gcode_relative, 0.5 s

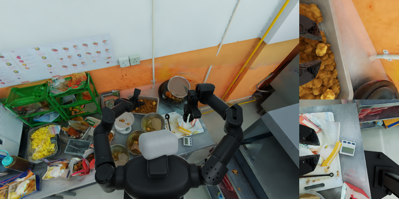R 410 -260 194, -22 -2 -97, -10 99 0, 19. L 705 101 38, 62 -26 -74, -40 -92 0, 44. Camera -114 29 1268, 56 -1 -83, -2 -100 -1

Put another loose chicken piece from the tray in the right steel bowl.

T1 G91 G1 X0.0 Y0.0 Z0.0 A0.0 B0.0 C0.0 S19.5
T2 G91 G1 X4.5 Y-1.2 Z-3.8 A0.1 B0.0 C0.0 S32.1
